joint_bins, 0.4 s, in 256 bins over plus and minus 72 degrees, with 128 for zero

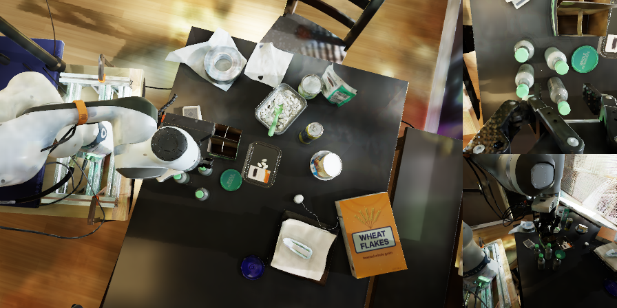R joints 38 -32 -51 -152 -31 127 110, 384 -82 274, 1 1 -100, 99 -14 1, 56. Camera 511 -173 1207, -1 13 -99, 100 8 0

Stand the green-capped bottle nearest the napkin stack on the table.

129 128 127 128 127 128 128 163
